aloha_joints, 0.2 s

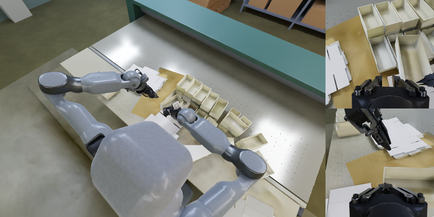R joints 23 75 -68 95 87 -35 5, 437 271 152, 16 70 -70, 98 -21 1, 3. L joints 67 18 -26 -115 -107 41 -7, 464 352 202, 51 -18 -84, -30 -95 2, 24. Camera 14 -103 1092, 39 34 -86, 67 -75 0
[1.176, 0.313, -0.462, -2.007, -1.861, 0.721, -0.128, 0.27, 0.400, 1.304, -1.190, 1.659, 1.524, -0.616, 0.095, 0.03]

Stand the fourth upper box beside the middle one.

[1.381, 0.430, -0.643, -2.052, -2.117, 0.565, -0.306, 0.28, 0.451, 1.312, -1.240, 1.656, 1.551, -0.586, 0.096, 0.01]
